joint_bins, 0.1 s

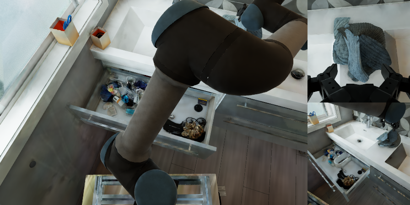R joints -207 -54 76 -131 -78 -22, 787 -189 173, 39 5 -92, -4 -100 -7, 85. Camera -12 -7 814, 41 15 -90, 31 -95 -2

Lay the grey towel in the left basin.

127 133 125 127 133 127 254
